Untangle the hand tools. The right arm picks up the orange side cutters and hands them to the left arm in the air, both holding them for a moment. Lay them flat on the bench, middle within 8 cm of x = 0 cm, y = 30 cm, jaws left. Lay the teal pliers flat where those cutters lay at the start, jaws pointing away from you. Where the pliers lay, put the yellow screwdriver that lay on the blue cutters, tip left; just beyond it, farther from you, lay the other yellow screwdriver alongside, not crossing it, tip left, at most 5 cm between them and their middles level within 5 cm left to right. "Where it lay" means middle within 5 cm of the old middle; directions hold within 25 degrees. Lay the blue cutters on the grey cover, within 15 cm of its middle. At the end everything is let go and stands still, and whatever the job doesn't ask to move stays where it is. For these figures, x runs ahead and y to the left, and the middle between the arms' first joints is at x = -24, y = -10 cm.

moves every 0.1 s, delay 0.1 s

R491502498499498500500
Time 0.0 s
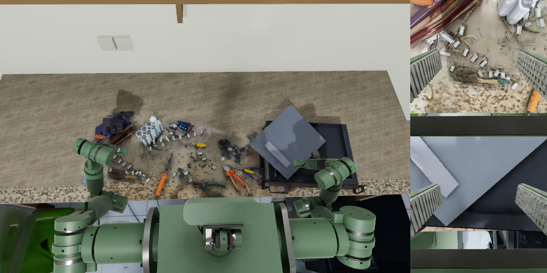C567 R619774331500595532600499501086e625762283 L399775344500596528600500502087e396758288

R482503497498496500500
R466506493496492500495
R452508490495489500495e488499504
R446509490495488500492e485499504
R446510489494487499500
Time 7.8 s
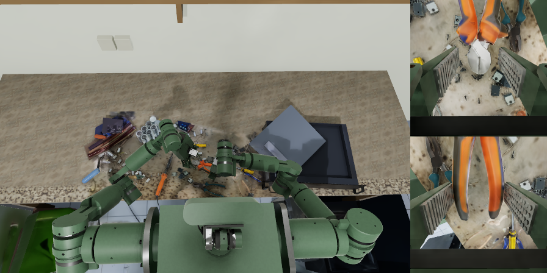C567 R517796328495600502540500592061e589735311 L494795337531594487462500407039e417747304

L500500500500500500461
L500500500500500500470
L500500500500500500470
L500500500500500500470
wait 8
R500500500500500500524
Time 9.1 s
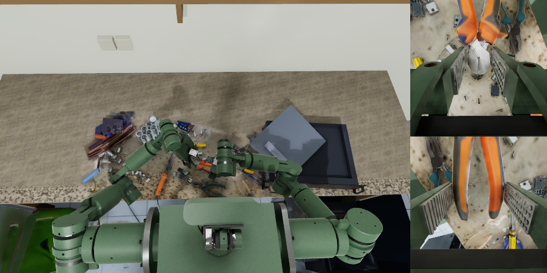C567 R517796328495600502540500592061e589735311 L494795337531594487462500407031e417747304

R500500500500500500524
R500500500500500500523
R500500500500501500510
Re503493506
Re503492506
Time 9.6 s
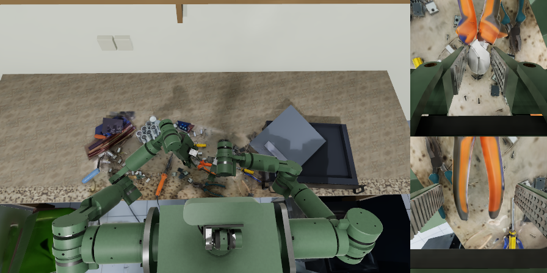C567 R516796327495600501540501591083e589735311 L494795337531594487462500407031e417747304

R501494501
R500489500
R499484500 L497501499
R499480500 L494501499
R499485500 L479502495500497500490
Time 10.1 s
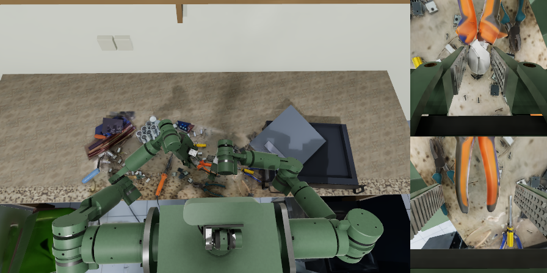C567 R517791328495600502540500591083e589732313 L493795337531594487462500407031e415748303

R499492500 L464503491500495500490
R500500496500499499500 L451505487499494500490
R500506492 L442505485499493500490
R500516481499496499500 L440505485500493500490
R500525471499493498500 L440505484500493500490
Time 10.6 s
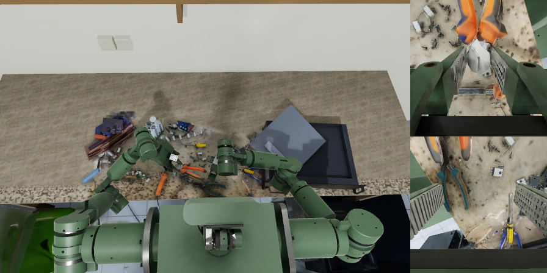C567 R517790325496600502538500592083e588732313 L469796331533594490472500404031e399755293

R500529467499492497500 L439506484500492501490
R500531465499491497500 L439506484500492501490
R501523474499493498500 L439506484499493500490
R501515483499496499500 L440505484499493500490
R501508492 L439505484500492501490
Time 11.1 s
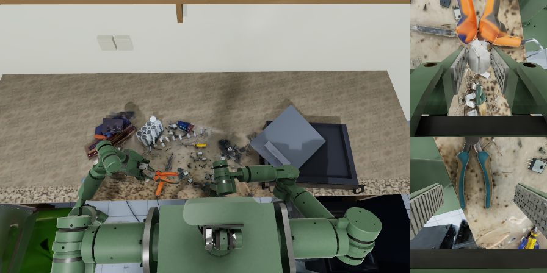C567 R517803310500600500525500597083e588739307 L436799322534594495486500401031e377759273

R501502497e504490510 L438506484500493501490
Re504488512 L440506484499493500490
R502501501 L442506484499492500490
L452513487500494500490
L461520489500496500490
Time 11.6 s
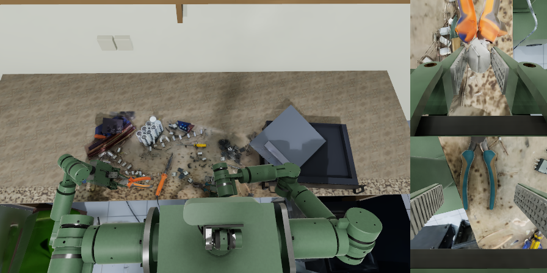C567 R517804309500600500524500597083e588737309 L401803313535594501500500400031e363757249

L474526491
L485530494
Re502494505 L492525496
Re502494505 L497520498
L500512499
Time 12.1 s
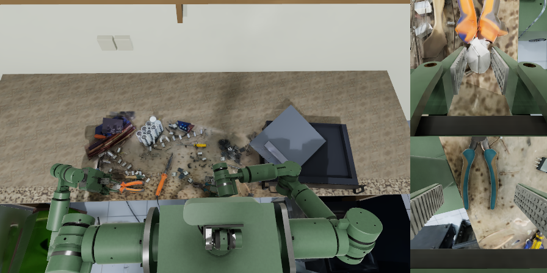C567 R517804309500600500524500597083e589736310 L393816310534594501502500400031e364757239

L500506499
L500503499
hold
hold
hold
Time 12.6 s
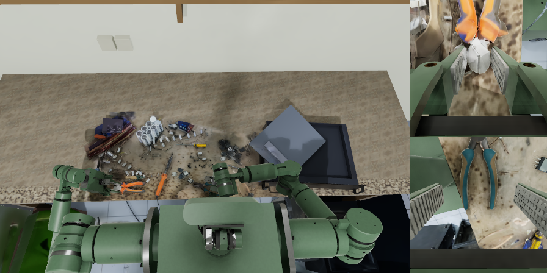C567 R517805309500600500524500597083e589736310 L393818310535594501502500400031e365758238

hold
R500505500 L500500500500500500517
R500511500 L500500500500500500517
R500521501 L500500500500500500516
R499528501 L500500500500500500507
R500525500 L498492500
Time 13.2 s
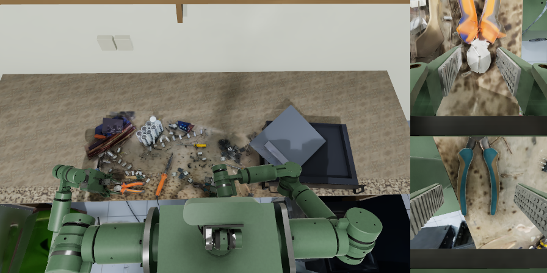C567 R516813309500600500524500597083e590737309 L393818310535594501502500400045e364757239

R501520500 L497485500
R501513500e502496504 L495473502
R500508499e502492507 L493463501
R501503501 L494471502
L496481503
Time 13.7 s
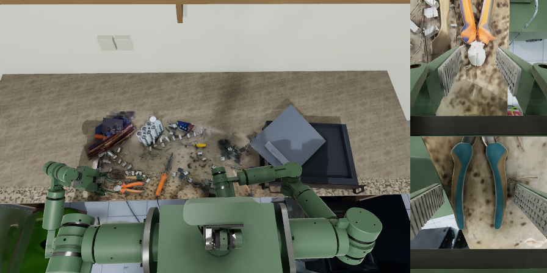C567 R517819309500600500524500597083e591738309 L391804310535594500502500400045e361756242

R500500500500500500460 L499490502
R500500500500500500460 L500498501
R500500500500500500460
R500500500500500500460
R500500500500500500460
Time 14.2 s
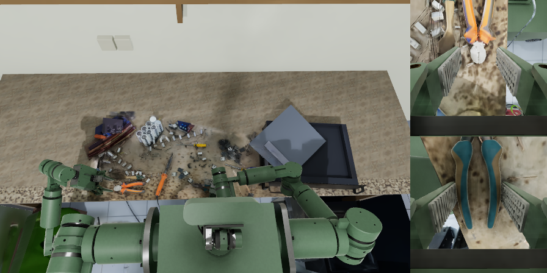C567 R517819309500600500524500597054e591738309 L390801310534594501502500400045e360755244

R500500500500500500460
R500500500500500500460
R500495500
R501490501
R504479502
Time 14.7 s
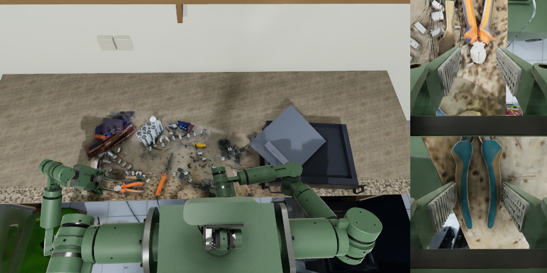C567 R517817309500600500524500597054e591737310 L390801310534594501502500400045e360755244

R506469502
R505474502
R504481502
R502490501
hold
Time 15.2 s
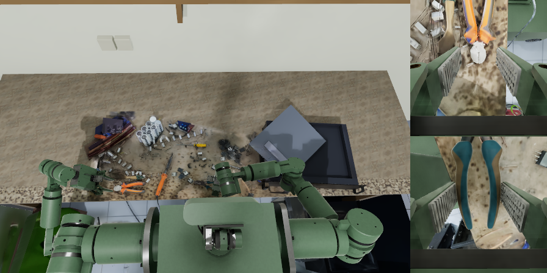C567 R519806310500600500524500597054e592734313 L390801310534594501502500400045e360755244

hold
hold
R502500500500504500490
R505501500500509500490
R509501499500517500490
R513501498500524500490
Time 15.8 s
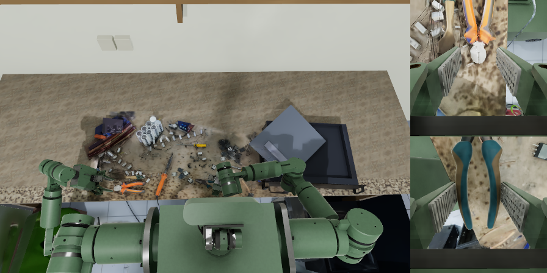C567 R522806310500600500539500592054e594736312 L390801310534594501502500400045e360755244

R515501498500527500490e509523485
R516501498500529500490e509524482
R516502497499530500490
R516502498500529500490
R516501498500529500490
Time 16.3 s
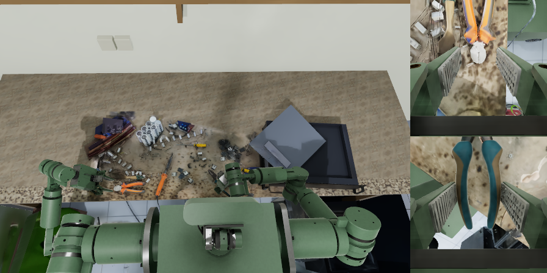C567 R531806309500600500583499556053e600745305 L390801310534594501502500400045e360755244

R516501498500529501490
R517507498500524501490
R518512497499519500490
R516518498499510500490e514514483
R513523498500503500490e515513484
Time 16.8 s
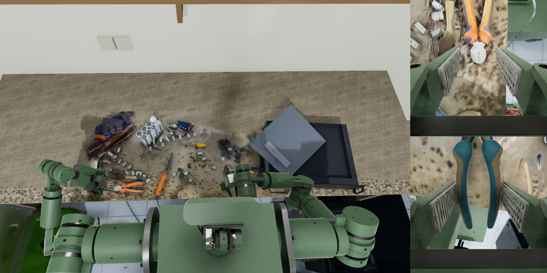C567 R539810309500600500598500520053e607752299 L390801310534594501502500400045e360755244

R509521498
R504517499
R502511500
R501506500
R500502500
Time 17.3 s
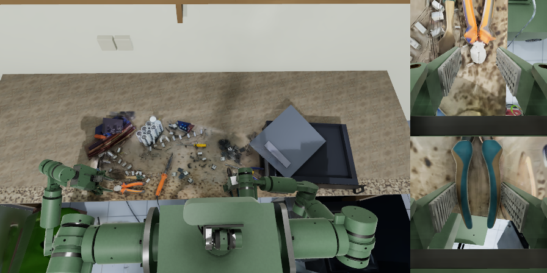C567 R542819308500600500598500518053e611755295 L390801310534594501502500400045e360755244

hold
hold
hold
R500500499500500500515
R500500499500500500515
R500500500500500500514
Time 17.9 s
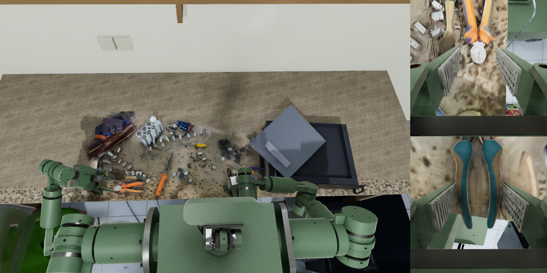C567 R542819308500600500598500518057e612755294 L390801310534594501502500400045e360755244

R500500500500500500507
hold
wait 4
R500493500
R500487500
R501479504500497500500
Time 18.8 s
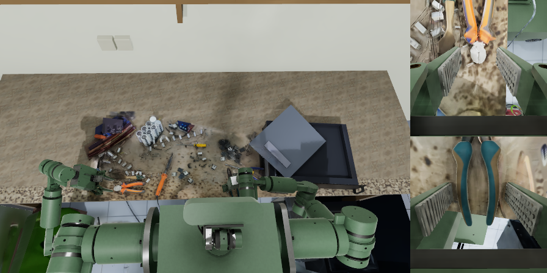C567 R542816308500600500598500518065e611754296 L390801310534594501502500400045e360755244

R503472507500493500500
R506479514500483500496
R510488521500474500500
R514493526501471500492
R515495528501469500494
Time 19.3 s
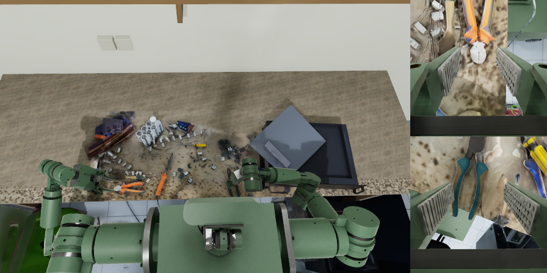C567 R546807317500600500584500554061e614747304 L390801310534594501502500400045e360755244

R516496528500468500492
R516496528500468500495e516485512
R515496526500470500491e514484511
R513497524500472500495
R510498519501480500495
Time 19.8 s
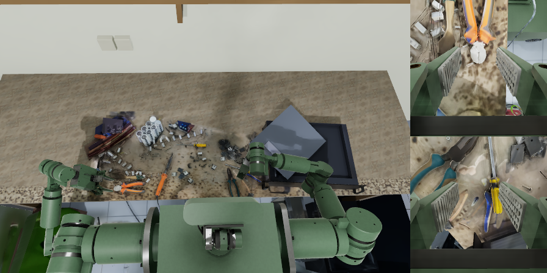C567 R553805330500600499543501590049e622738312 L390801310534594501502500400045e360755244

R507498512501488500500
R506498508501494499500
R504496506
hold
hold
